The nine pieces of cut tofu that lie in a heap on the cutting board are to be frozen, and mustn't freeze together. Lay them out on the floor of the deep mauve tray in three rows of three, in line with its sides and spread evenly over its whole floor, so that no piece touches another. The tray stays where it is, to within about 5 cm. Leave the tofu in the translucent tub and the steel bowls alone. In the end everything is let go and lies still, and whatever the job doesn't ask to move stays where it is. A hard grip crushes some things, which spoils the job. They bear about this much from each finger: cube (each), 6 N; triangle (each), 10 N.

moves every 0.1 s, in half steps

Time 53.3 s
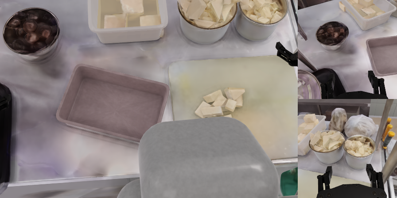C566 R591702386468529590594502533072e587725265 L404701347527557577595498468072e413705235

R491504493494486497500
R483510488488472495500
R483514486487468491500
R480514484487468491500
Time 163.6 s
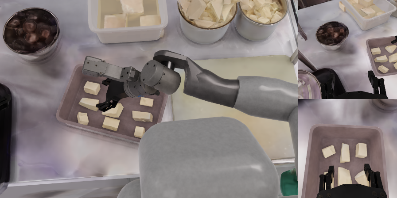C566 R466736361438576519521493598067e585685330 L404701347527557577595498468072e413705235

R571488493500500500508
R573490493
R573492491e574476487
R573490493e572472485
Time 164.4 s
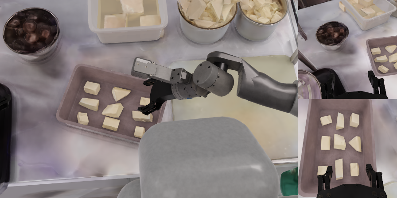C566 R495732358438576518521493598071e613678322 L404701347527557577595498468072e413705235

R573492493
R573490495
R573490495
R565492494
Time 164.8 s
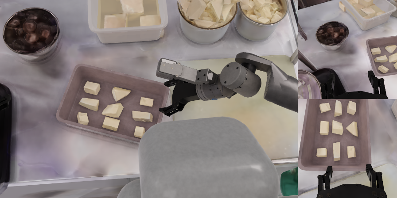C566 R510731356438576518521493598071e624673314 L404701347527557577595498468072e413705235

R538496498
R530496497
R533492495
R536494498
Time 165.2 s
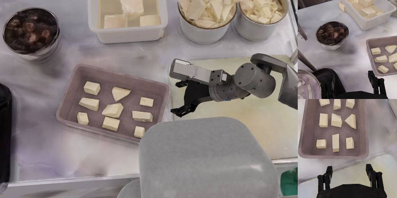C566 R517730356438576519521493598071e630670309 L404701347527557577595498468072e413705235

R528494499
R518496500
R514496499
R514496497
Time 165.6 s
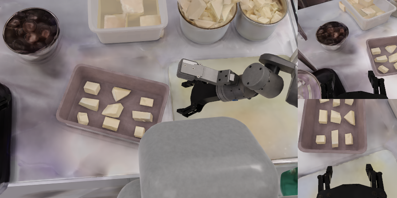C566 R520730355438576519521493598071e632668306 L404701347527557577595498468072e413705235

R514498497
R514498499
R514496499
R514496499
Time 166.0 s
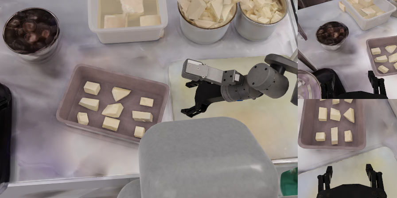C566 R523730355438576519521493598071e634667304 L404701347527557577595498468072e413705235

R510496499
R504498498
hold
hold
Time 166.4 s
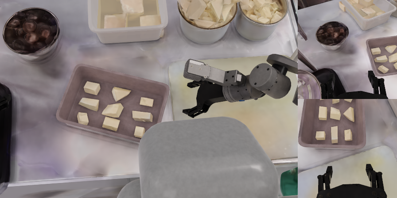C566 R524729355438576519521493598071e634667304 L404701347527557577595498468072e413705235

hold
hold
hold
hold
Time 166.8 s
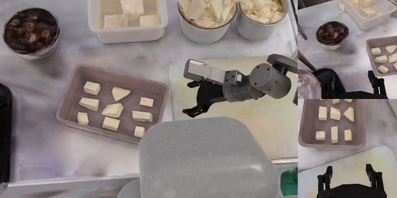C566 R524729355438576519521493598071e634667304 L404701347527557577595498468072e413705235

hold
hold
hold
hold
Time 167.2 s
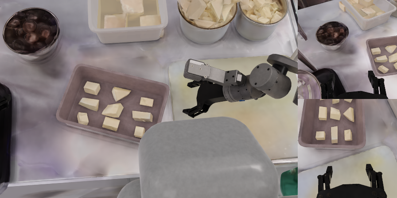C566 R524729355438576519521493598071e634667303 L404701347527557577595498468072e413705235

hold
hold
hold
hold
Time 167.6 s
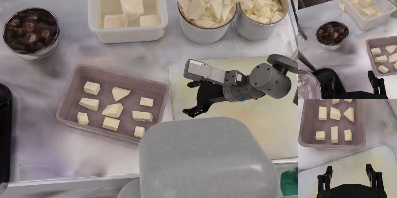C566 R524729355438576519521493598071e634667303 L404701347527557577595498468072e413705235

done
